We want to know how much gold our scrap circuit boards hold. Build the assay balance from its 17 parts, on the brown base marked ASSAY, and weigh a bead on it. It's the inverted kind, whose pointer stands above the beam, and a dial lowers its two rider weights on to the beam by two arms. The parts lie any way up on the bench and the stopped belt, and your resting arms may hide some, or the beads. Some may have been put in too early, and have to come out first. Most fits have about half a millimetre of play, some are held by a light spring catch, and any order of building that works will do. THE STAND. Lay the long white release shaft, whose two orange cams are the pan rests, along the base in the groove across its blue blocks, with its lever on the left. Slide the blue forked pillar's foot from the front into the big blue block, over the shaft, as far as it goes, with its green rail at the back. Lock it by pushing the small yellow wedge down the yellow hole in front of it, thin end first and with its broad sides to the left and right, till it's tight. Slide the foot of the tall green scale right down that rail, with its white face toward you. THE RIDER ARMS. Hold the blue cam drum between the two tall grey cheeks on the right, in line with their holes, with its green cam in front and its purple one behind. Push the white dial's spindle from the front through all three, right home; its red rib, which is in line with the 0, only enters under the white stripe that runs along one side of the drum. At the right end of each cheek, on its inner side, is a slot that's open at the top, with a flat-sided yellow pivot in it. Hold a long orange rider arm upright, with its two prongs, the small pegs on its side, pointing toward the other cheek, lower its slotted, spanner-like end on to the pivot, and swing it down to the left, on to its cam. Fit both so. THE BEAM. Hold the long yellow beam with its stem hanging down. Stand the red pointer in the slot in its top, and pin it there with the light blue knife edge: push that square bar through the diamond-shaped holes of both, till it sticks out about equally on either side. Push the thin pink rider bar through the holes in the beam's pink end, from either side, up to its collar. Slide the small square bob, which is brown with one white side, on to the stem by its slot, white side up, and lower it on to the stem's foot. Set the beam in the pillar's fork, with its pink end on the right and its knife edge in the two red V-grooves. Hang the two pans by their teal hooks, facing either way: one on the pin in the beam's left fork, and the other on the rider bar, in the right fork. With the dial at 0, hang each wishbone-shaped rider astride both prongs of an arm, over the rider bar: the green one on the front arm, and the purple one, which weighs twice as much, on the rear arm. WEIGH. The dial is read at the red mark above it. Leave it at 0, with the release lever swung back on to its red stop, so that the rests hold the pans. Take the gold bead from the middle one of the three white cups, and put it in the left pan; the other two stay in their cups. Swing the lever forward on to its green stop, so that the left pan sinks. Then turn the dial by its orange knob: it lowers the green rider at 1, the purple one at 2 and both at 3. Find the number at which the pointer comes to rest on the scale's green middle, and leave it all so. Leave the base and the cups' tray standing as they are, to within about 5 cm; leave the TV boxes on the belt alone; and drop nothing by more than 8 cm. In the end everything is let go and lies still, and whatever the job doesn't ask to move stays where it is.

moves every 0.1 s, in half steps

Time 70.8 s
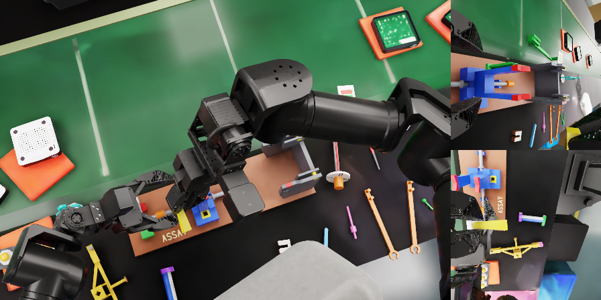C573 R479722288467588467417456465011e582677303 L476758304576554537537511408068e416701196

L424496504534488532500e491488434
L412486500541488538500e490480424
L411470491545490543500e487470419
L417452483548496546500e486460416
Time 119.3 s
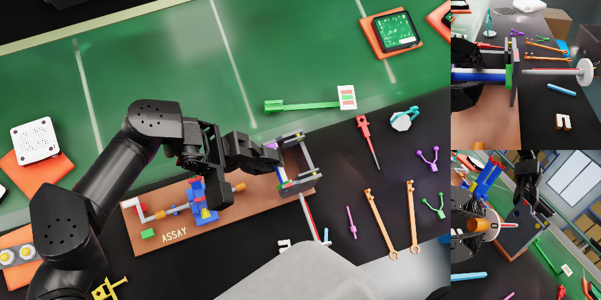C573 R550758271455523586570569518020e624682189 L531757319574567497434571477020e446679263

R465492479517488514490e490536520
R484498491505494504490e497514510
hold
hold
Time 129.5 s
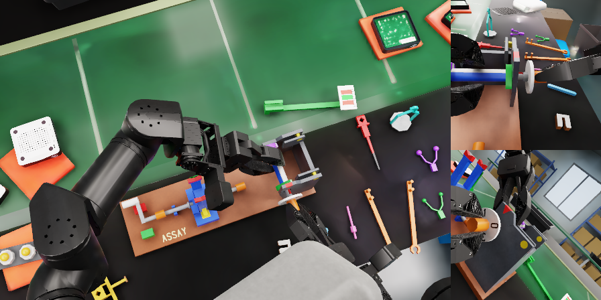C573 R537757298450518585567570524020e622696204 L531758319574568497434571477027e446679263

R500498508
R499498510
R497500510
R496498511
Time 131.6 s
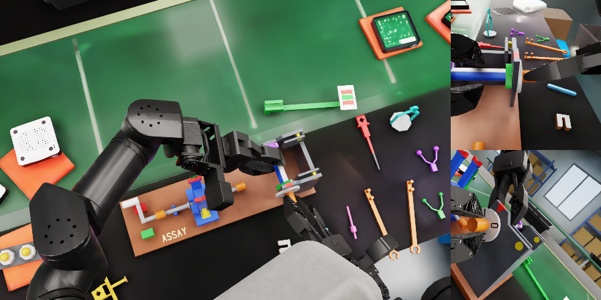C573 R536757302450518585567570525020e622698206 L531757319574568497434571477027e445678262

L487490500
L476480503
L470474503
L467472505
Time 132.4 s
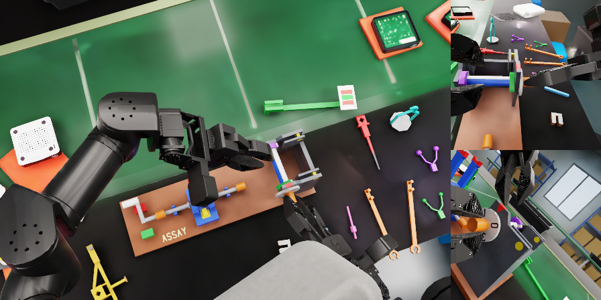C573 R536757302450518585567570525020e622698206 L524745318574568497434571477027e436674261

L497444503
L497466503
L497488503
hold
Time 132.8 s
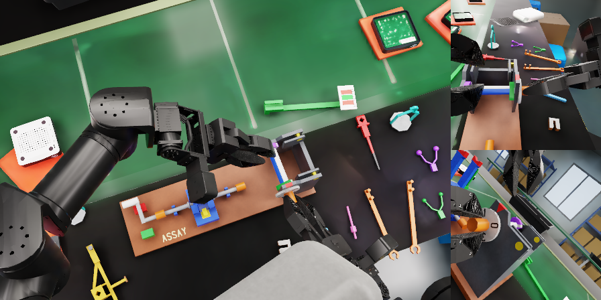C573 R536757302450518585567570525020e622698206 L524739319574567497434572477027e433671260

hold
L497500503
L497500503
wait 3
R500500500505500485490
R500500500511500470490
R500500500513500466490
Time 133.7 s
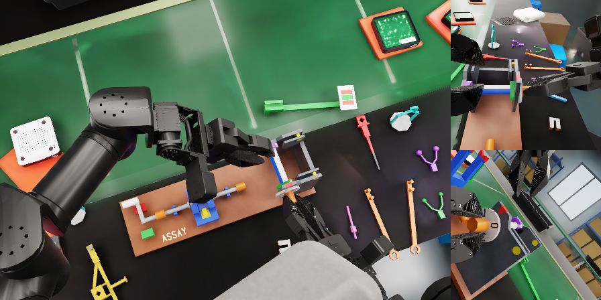C573 R536757302453521586577558528020e622698206 L524739319574568497434571477027e433671260

R500500500513500466490
R500500500513500466490
R500500500511500466490
R500500500511500466490
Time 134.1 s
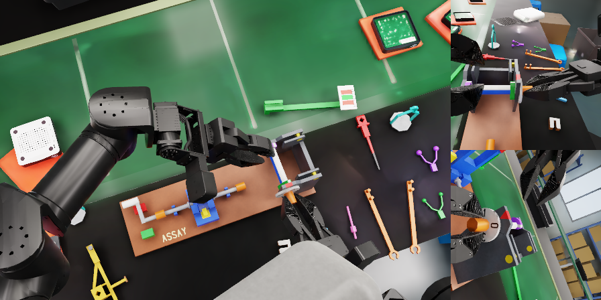C573 R536757302459525588589533532020e622697206 L524739319574568497434571477027e433671260

R500500500513500466490
R500500500513500466490
R500500500513500466490
R500500500511500466490
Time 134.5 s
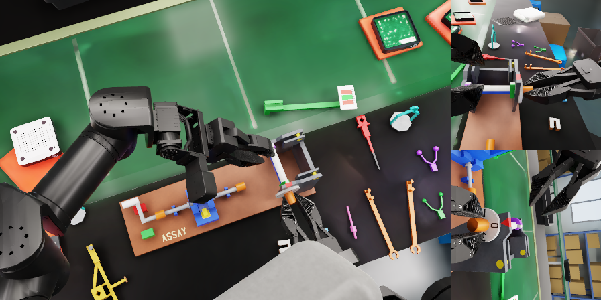C573 R536757302465526590594510534020e621697205 L524739319574568497434571477027e433671260

R500500500511500466490
R500500500506500481490
hold
hold
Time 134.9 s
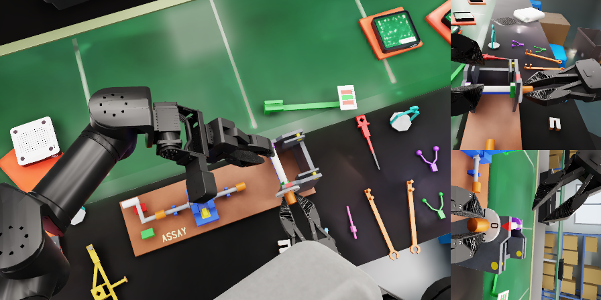C573 R536757302469526591594494534020e621698205 L524739319574568497434571477027e433671260

hold
R500500500500500500517
R500500500500500500517
R500500500500500500514
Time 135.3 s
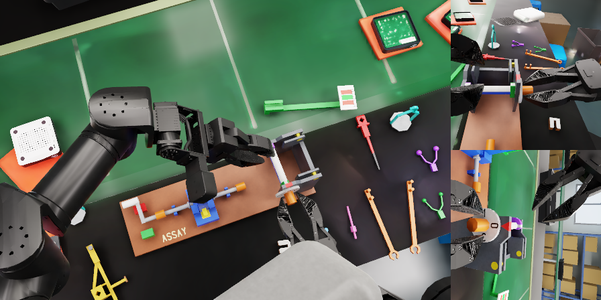C573 R536757302469526591594494534032e621698205 L524739319574568497434571477027e433671260

R500500500500500500505
hold
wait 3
R502496492
R505494485
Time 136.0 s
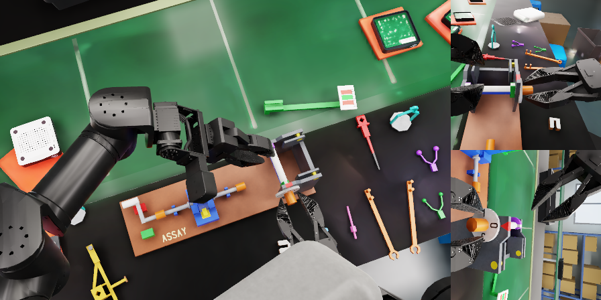C573 R536756301469526591594494533035e621697205 L524739319574568497434571477027e433671260

R506496479
R506498479
R506498481
R505498483
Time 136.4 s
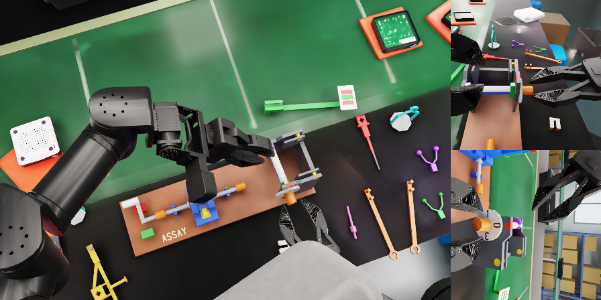C573 R538756298469526592594494533035e622695203 L524739319574568497434571477027e433671260

R505498485
R502498486
R502498486
R504498487
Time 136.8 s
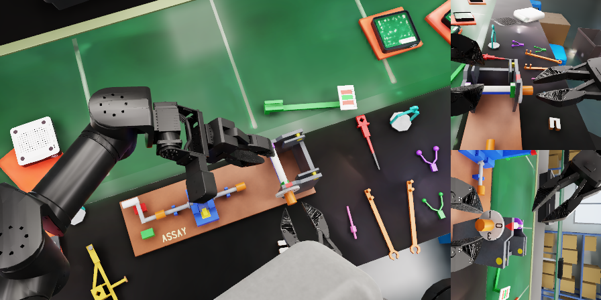C573 R538755296469526591594494533035e623694202 L524739319574568497434571477027e433671260

R504498489
R504498489
R504498489
R504500489
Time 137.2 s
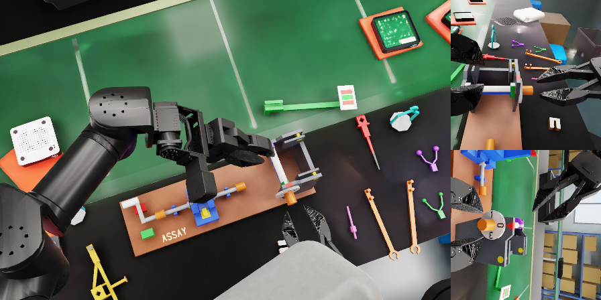C573 R539755294469526591594494533035e624693202 L524739319574568497434571477027e433671260

R502498488
R502498488
R504498489
R504498489
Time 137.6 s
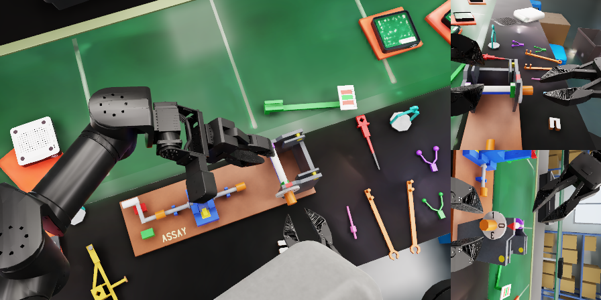C573 R539754292469526591594494533035e624692201 L524739319574568497434571477027e433671260

R503498490
R502500492
R501500496
hold
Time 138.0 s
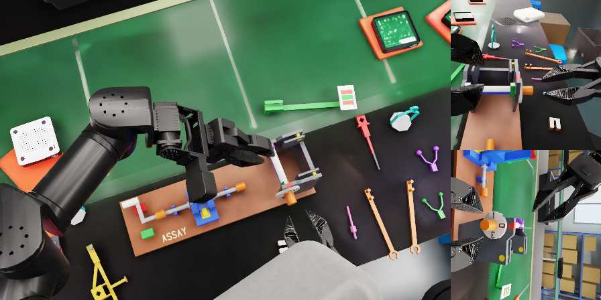C573 R540754292469526591594494533035e625691201 L524739319574568497434571477027e433671260

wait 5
R497498501505494497500e505500506
R493492510513478493500e521496527
R489490522523458486500e540490554
R489484528534440477500e554484582
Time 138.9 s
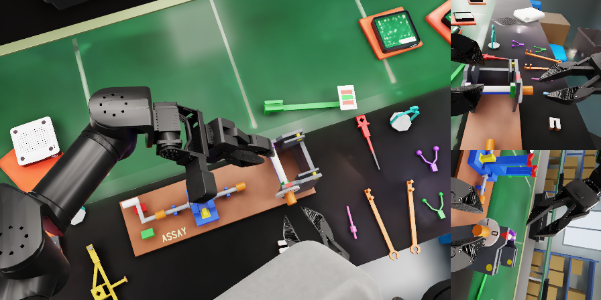C573 R537752293450518584583483553035e631689209 L524739319574568497434571477027e433671260

R492490520539424468500e560472602
R503502511542414460500e560460617
R525516506539410454500e553448625
R555530504536410444500e545434625
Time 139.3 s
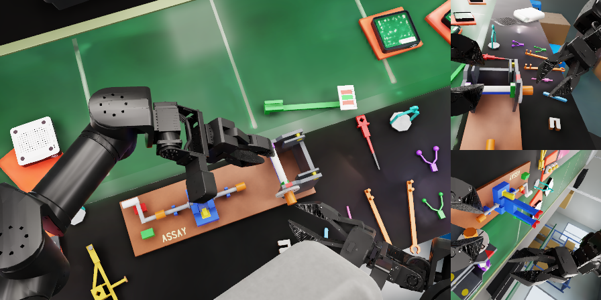C573 R538753291412522542525447581035e642680232 L524739319574568497434571477027e433671260

R582534513533414441500e532426619
R600532522530426442500e519426606
R605526534527440448500e509432586
R590516534517456457500e504446562
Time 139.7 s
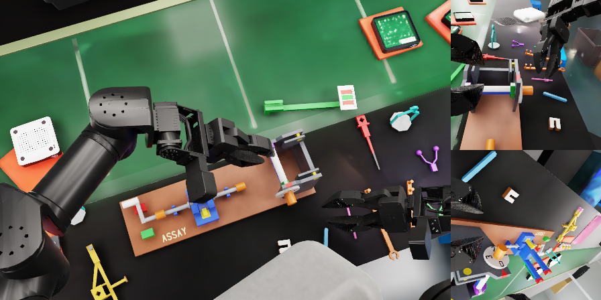C573 R555760292414550504465436568035e646667251 L524739319574568497434571477027e433671260

R558506530510476474500e500466535
R522500515505490491500e500488515
R505500506
hold
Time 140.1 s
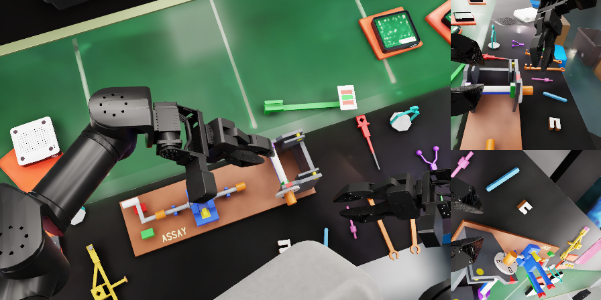C573 R562761296420560497451437561035e646663256 L524739319574568497434571477027e433671260

hold
hold
R501502498501498498500e501496503
R500508485500492494500e499500504
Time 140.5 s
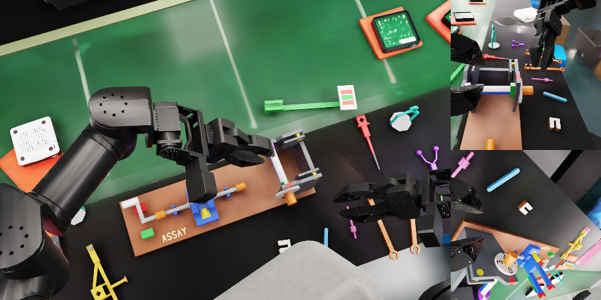C573 R563761296420560497451437560035e646663256 L524739319574568497434571477027e433671260

R503516470499482489500e497508503
R504522459498472485500e494518506
R508528454500464481500e489526509
R517532459503458476500e485530514
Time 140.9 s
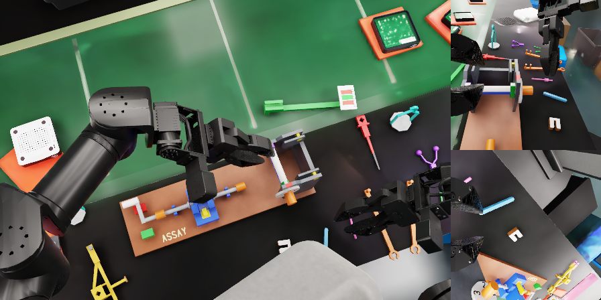C573 R566767285434571478428448546035e645667257 L524739319574568497434571477027e433671260

R527534468504454472500e483530520
R533532481508450469500e479530527
R544532499513448466500e475528532
R550526520516450467500e474524536
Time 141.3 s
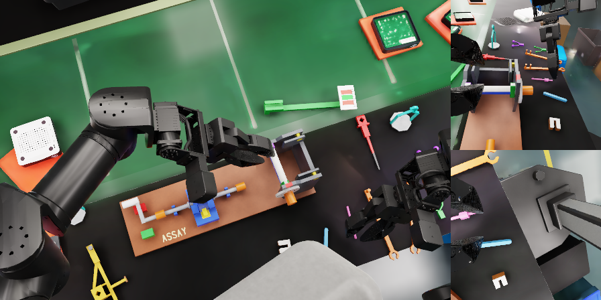C573 R574774280461585463408465516035e641672262 L524739319574568497434571477027e433671260

R555520540519452466500e474520538
R556510555521454465500e473514540
R547500565522460469500e476510537
R539494564518468474500e477506533
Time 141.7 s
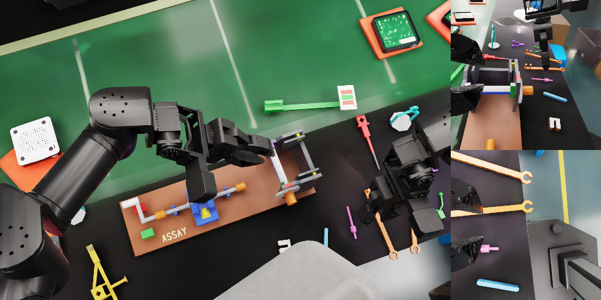C573 R589777291500596470403493478035e636675269 L524739319574568497434571477027e433671260

R527492554515476479500e482504526
R516494536510486488500e489500515
R502496515505494497500e496500505
R499498504
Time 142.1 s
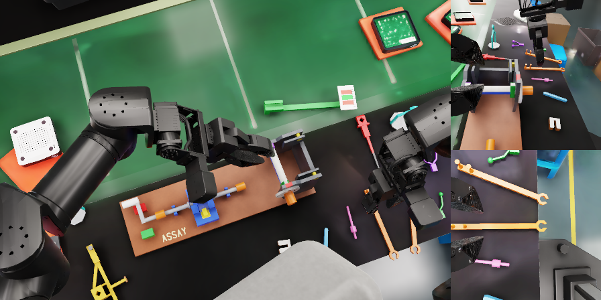C573 R592776297510597477405502469035e634675272 L524739319574568497434571477027e433671260

hold
hold
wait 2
R500504500500500500491
R501508498500500500491
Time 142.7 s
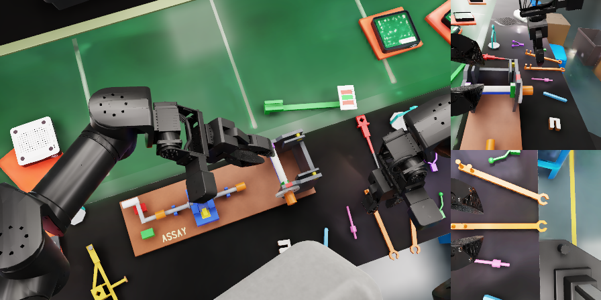C573 R592777297510597477405502469031e634676272 L524739319574568497434571477027e433671260

R499510496498502499493
R499510496
R499510497
R501508498
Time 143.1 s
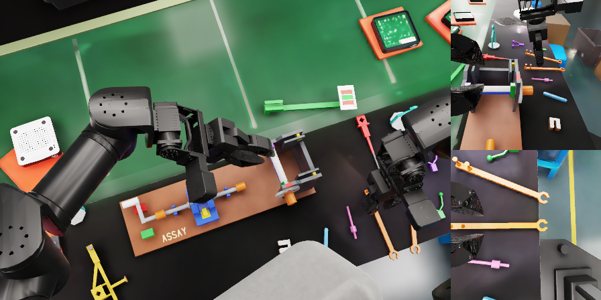C573 R592778297510597477405503469027e633677272 L524739319574568497434571477027e433671260

R501510496
R499510496
R499510496
R499510496
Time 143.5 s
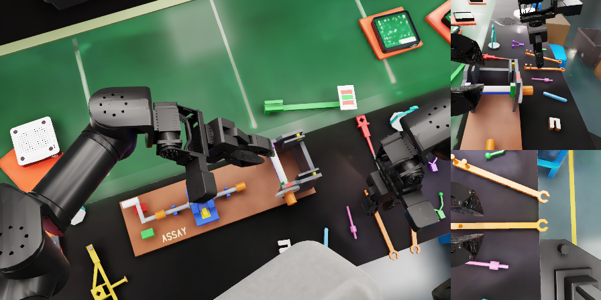C573 R592780296510597477405503469027e633677272 L524739319574568497434571477027e433671260

R500510494499500502500
R499510496
R501508496
R501508498
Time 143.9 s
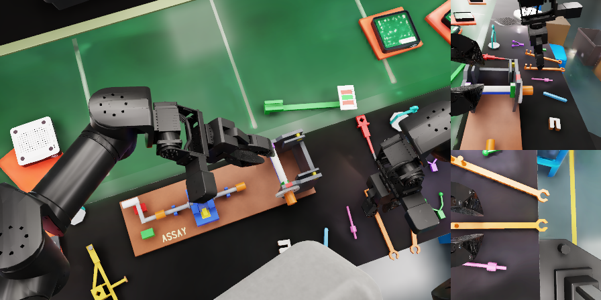C573 R592782296510597477405502469027e633678272 L524739319574568497434571477027e433671260

R499510496
R499506497
R499506497
R501508498
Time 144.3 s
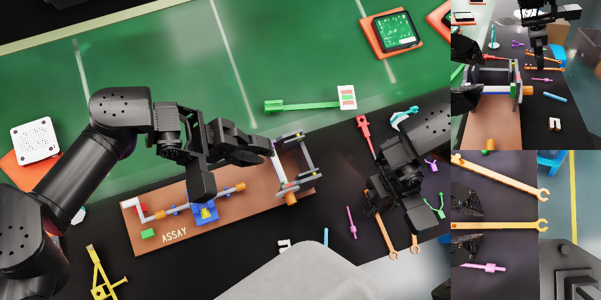C573 R592783295510597477405502469027e632679272 L524739319574568497434571477027e433671260

R501506498
hold
hold
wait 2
R498500499500500500473
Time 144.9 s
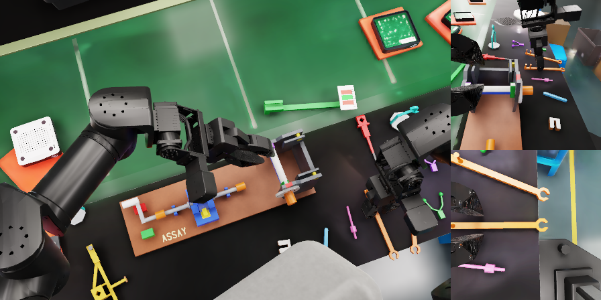C573 R592784295509597476405502469022e632679272 L524739319574568497434571477027e433671260

R498500499500500500473
R500500500500500500483
R500500500500500500492
R500500500500500500492
R500500500500500500492
R500492500
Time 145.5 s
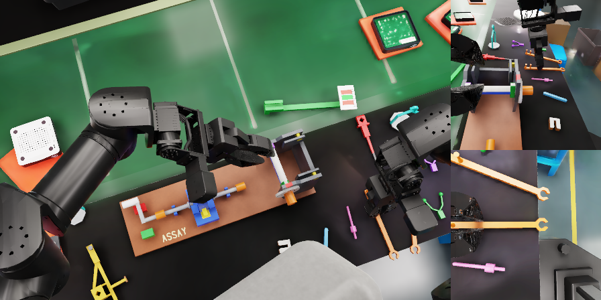C573 R592784295509597476405502469009e633678272 L524739319574568497434571477027e433671260

R500484500
R502462501
R501444503
R501436504
